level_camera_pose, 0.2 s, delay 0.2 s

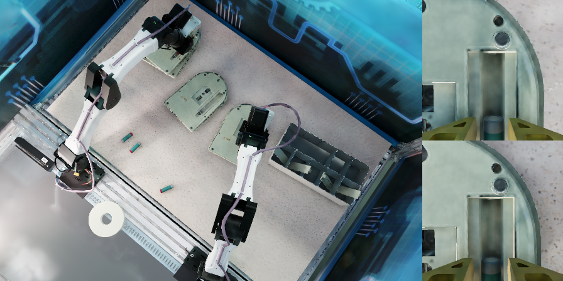R 158 1229 307, 19 91 36, 89 0 -46, 18. L -97 1197 638, 26 91 31, 75 1 -66, 18. Camera 1281, 0 98 22, 100 0 0
R540807327519591536589500454018 L476799409526591531575501434018

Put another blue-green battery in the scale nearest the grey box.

R539801324520590538589500454017 L464788406525591533579501438017
